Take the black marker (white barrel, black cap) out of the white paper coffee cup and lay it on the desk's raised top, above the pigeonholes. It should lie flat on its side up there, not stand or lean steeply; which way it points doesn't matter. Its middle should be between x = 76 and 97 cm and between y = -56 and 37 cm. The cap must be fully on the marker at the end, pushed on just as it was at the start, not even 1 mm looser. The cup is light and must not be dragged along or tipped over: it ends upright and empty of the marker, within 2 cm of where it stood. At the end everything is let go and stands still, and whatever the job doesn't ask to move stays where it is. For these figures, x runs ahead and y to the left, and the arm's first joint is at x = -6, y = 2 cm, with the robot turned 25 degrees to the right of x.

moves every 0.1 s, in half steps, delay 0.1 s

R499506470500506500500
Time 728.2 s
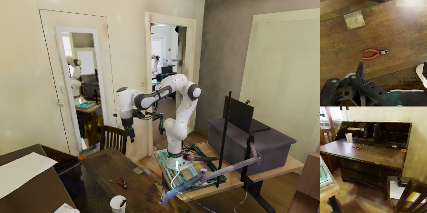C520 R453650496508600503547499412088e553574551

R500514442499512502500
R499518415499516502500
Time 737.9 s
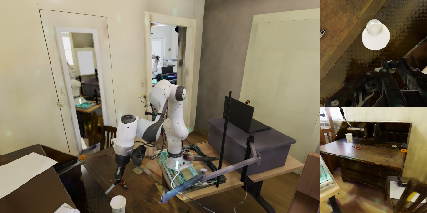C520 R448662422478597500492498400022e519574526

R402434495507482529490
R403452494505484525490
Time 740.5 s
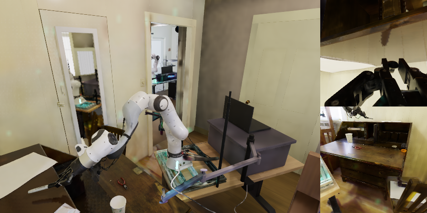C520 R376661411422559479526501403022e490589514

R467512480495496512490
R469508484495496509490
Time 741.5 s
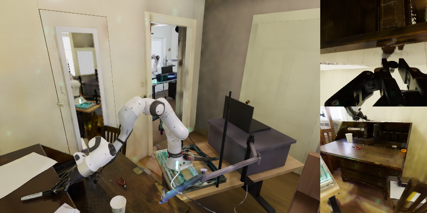C520 R370668408418552475530501405022e485595510

R487482497
R487482497
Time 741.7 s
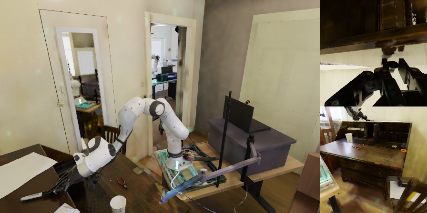C520 R370668407418552475530501405022e485595510

R488486498
R493492499
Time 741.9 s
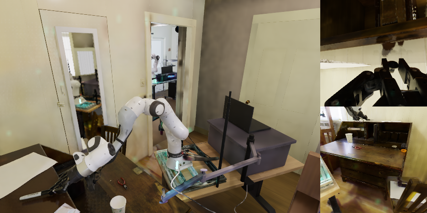C520 R369667407418551475530500405022e485595510

hold
hold
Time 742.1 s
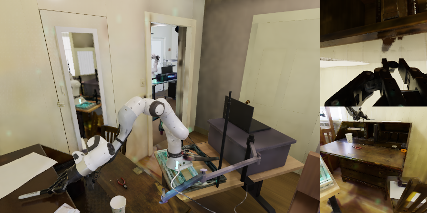C520 R368666407417550474530500405022e485595510

hold
hold
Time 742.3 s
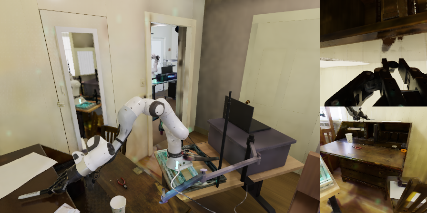C520 R368666407418550474530500405022e485595510

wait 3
R500506500
R500512500
R500518500
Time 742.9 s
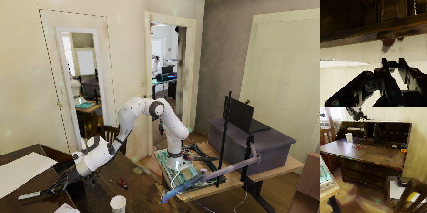C520 R368667407418550474530501405022e485595510

R500522500
R500522500
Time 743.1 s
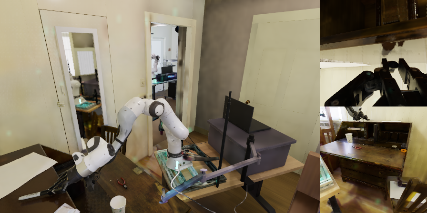C520 R368668407418550474530501405022e484596510

R500520500
R500520500
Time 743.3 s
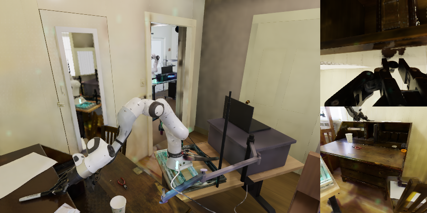C520 R368670407418551474531501405022e484596509

R500520500
R500520500
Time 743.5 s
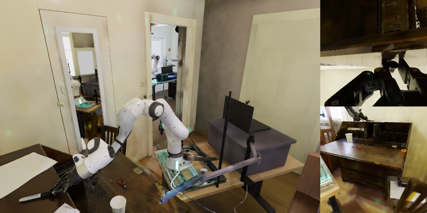C520 R368670407417550474531501405022e484596509

R500520500
R502520501
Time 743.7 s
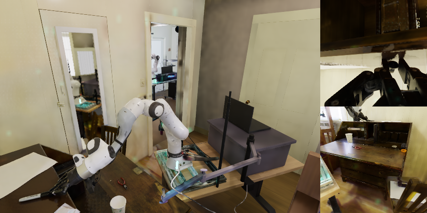C520 R368670407417550474531501405022e484596509

R502520501
R502520501
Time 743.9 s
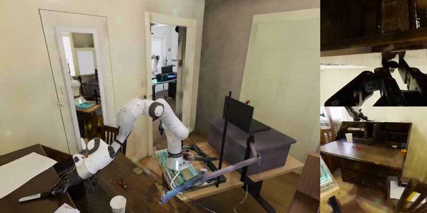C520 R368670407417549474530501405022e484596509

R500500500500500500490
hold
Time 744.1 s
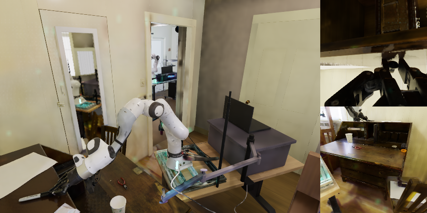C520 R368670407417549474530501405022e484596509

hold
hold
R502500501500500500524
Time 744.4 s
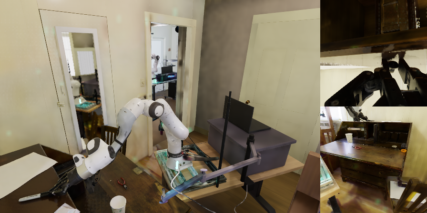C520 R368670407417549474530501405022e484596509

R502500501500500500524
R504492501500500500524
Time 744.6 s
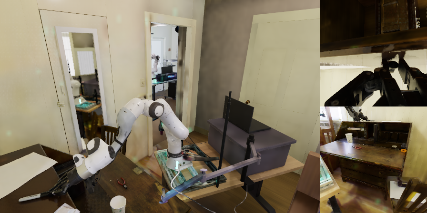C520 R368670407417549474530501405026e484597509

R509484502500500500517
R521448503500500500508
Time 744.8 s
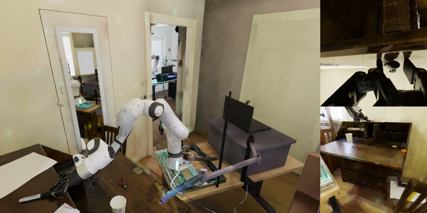C520 R368670407417549474530501405042e484597509

R532412509
R542380515
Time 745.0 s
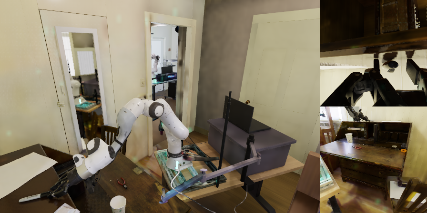C520 R368669406417549474530500405046e484596509

R554362523
R549396529
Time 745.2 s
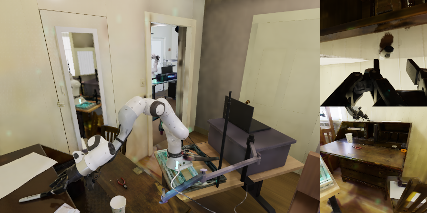C520 R370662405417549473531499405046e486594510

R542436533
R532472533507502498500
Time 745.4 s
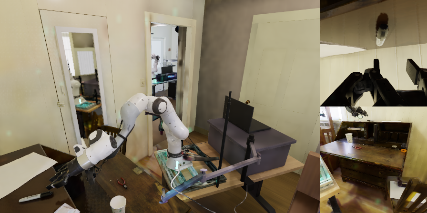C520 R372653405417548472531499405046e489591512

R522492529505502497500
R518494526505504497500
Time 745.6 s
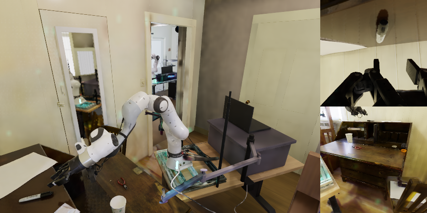C520 R373652406417548472532499405046e491589513

R516488524505504497500
R514484520
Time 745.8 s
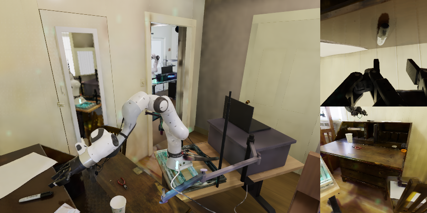C520 R374653407417549472531499405046e491589513

R513484516
R509490511
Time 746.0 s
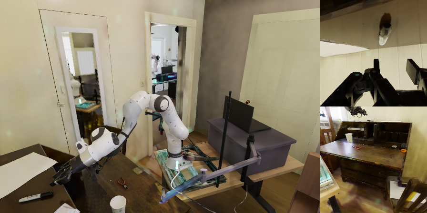C520 R375652408417549473531500405046e492588514

R503498505
hold
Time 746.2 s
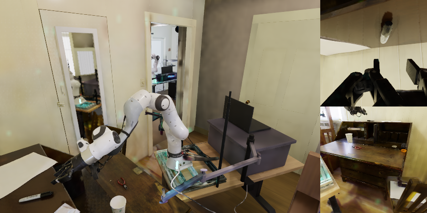C520 R376650409417549474530501405046e493587515

R496504499
R495504496
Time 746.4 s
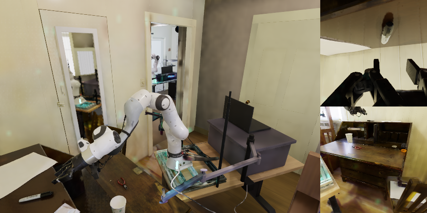C520 R376651410417550475530501405046e493586515

R494502495
R495502493
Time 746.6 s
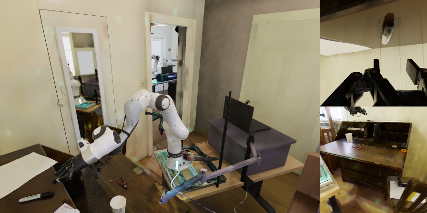C520 R376651410417550475530501405046e493586515

R495502493
R495502493
R495502493
R495502493
R495500493
R495498493
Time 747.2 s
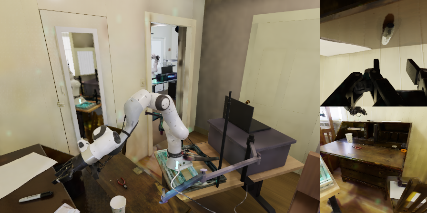C520 R376651410417550475530501405046e493587515

R497496495
R497496495
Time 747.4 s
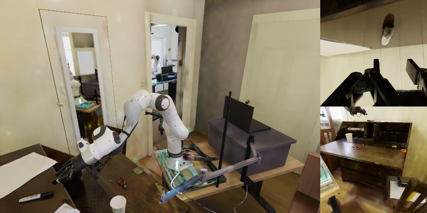C520 R376651410417550475530501405046e493587515

R498498496
hold
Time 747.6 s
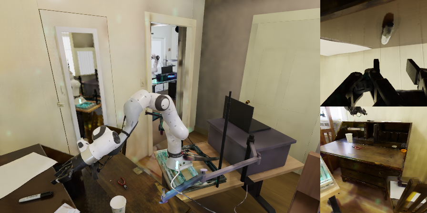C520 R375651409417550475530501405046e493587515

hold
hold
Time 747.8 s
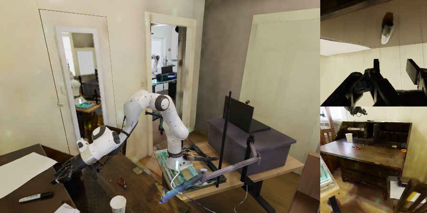C520 R375651409417550475530501405046e493587515

hold
hold
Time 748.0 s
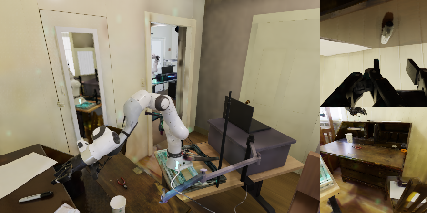C520 R375651409417550475530501405046e493587515

hold
hold
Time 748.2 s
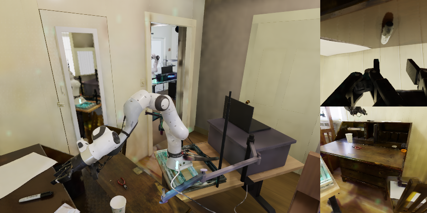C520 R375651409417550475530501405046e493587515

hold
hold
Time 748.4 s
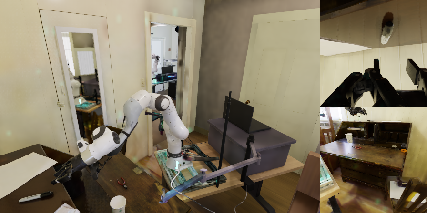C520 R375651409417550475530501405046e493587515

hold
hold
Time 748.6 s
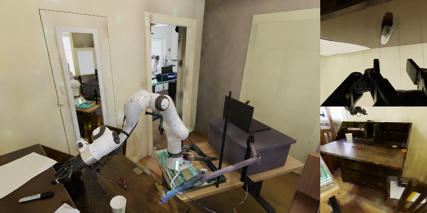C520 R375651409417550474530501405046e493587515

hold
hold
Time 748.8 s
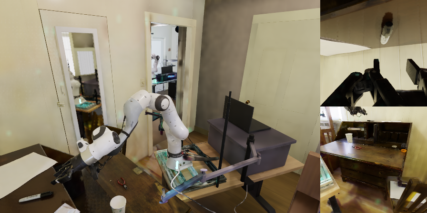C520 R375651409417550474530501405046e493587515

done
